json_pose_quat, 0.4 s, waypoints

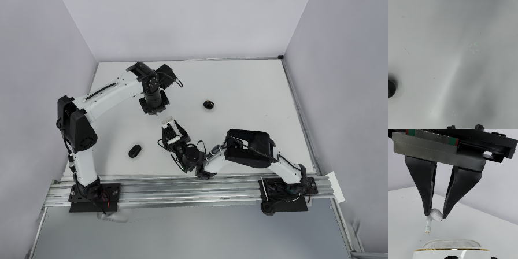R 227 87 156, 90 42 12, 39 -89 23, 54. L 295 140 171, 16 6 -99, 43 -90 2, 17. Camera -197 -12 876, 49 0 -87, -3 -100 -2
{"right": {"position": [0.227, 0.087, 0.156], "rotation": [0.076, -0.625, -0.219, -0.746], "gripper": 0.054}, "left": {"position": [0.295, 0.140, 0.171], "rotation": [0.010, -0.971, -0.222, -0.086], "gripper": 0.017}}

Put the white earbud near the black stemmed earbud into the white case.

{"right": {"position": [0.227, 0.086, 0.156], "rotation": [0.075, -0.625, -0.219, -0.746], "gripper": 0.044}, "left": {"position": [0.277, 0.130, 0.203], "rotation": [0.014, -0.958, -0.241, -0.152], "gripper": 0.009}}
